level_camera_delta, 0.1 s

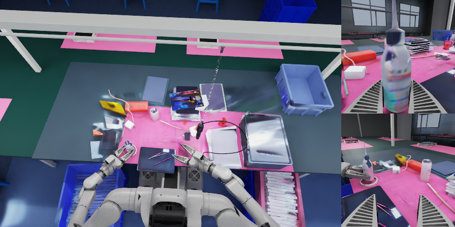R 56 1251 446, -75 35 56, 60 0 80, 79. L -268 1348 498, 60 21 77, 79 0 -61, 51. Camera 1400, 1 87 50, 100 -1 0

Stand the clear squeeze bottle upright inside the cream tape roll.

R500500500500500500502 L497503502501500499460
